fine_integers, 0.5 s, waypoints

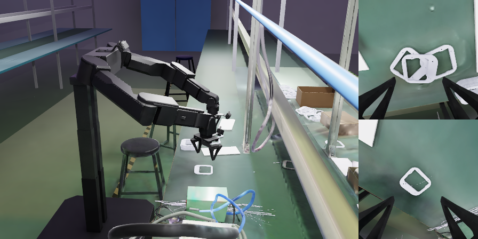R 525 -243 85, 0 0 -100, 71 -70 0, 99. L 549 166 50, 1 -3 -100, -24 -97 3, 99. Camera 560 -1766 809, -10 93 -34, 99 10 0
52486,-24263,8482,28983,12089,38,9882,54853,16638,4998,30858,-3767,245,9914

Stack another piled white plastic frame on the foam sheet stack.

52347,-24204,8281,29074,12085,-59,9996,54785,16277,1762,30713,-3695,205,9964
